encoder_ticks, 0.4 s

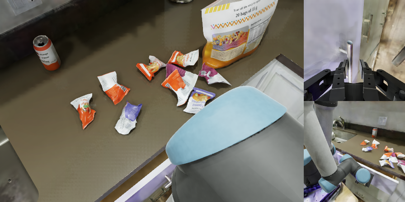R joints -260 -69 144 -139 -60 -14, 298 -206 -118, 43 45 -78, -82 -16 -54, 25. Camera 137 1 746, 46 -24 -85, -48 -88 -1
-910,1259,3684,465,1369,1886,25

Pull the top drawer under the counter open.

-962,1241,3695,495,1344,1834,25
